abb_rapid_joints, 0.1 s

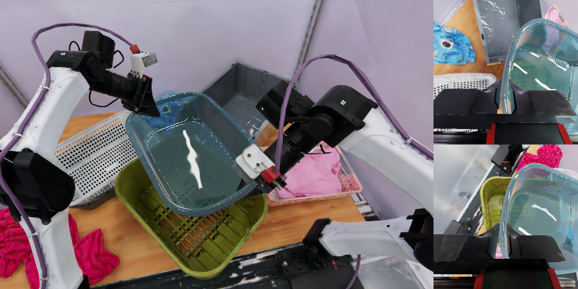R joints 36 63 77 -82 -47 -81, 103 -108 274, -23 75 -62, 85 47 25, 18. L joints -19 119 130 -66 39 21, 419 63 261, 21 -73 -64, -82 -49 29, 19. Camera -121 -3 717, 63 -14 -76, -21 -98 0
T_ROB_R: MoveAbsJ [35.5,63.4,77.0,-82.2,-47.3,-80.8], vmax, fine, tool0;
T_ROB_R: g_MoveTo 17.5;
T_ROB_L: MoveAbsJ [-18.8,119.3,129.7,-66.0,38.9,20.9], vmax, fine, tool0;
T_ROB_L: g_MoveTo 18.9;

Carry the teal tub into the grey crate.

T_ROB_R: MoveAbsJ [34.2,63.7,76.4,-82.3,-47.4,-82.8], vmax, fine, tool0;
T_ROB_R: g_MoveTo 0.0;
T_ROB_L: MoveAbsJ [-19.2,119.0,129.6,-65.3,37.5,20.1], vmax, fine, tool0;
T_ROB_L: g_MoveTo 49.5;
